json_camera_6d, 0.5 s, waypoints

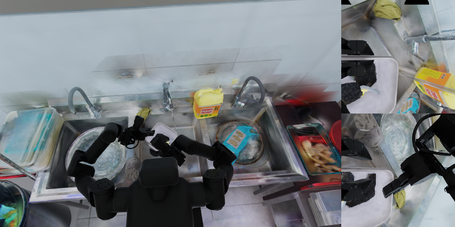R -103 214 1157, -53 -2 85, 58 -74 35, 49. L -125 122 1234, 44 0 90, 81 44 -40, 10. Camera 1254, -2 -54 -84
{"right": {"position": [-0.103, 0.214, 1.157], "rotation": [-0.618, -0.674, -0.405, 0.578, -0.738, 0.347], "gripper": 0.049}, "left": {"position": [-0.125, 0.122, 1.234], "rotation": [0.391, -0.900, -0.193, 0.808, 0.436, -0.396], "gripper": 0.010}}

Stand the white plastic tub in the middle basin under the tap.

{"right": {"position": [-0.014, 0.138, 1.126], "rotation": [-0.521, -0.804, -0.287, 0.767, -0.588, 0.256], "gripper": 0.049}, "left": {"position": [-0.156, 0.111, 1.233], "rotation": [0.424, -0.885, -0.191, 0.808, 0.465, -0.361], "gripper": 0.000}}
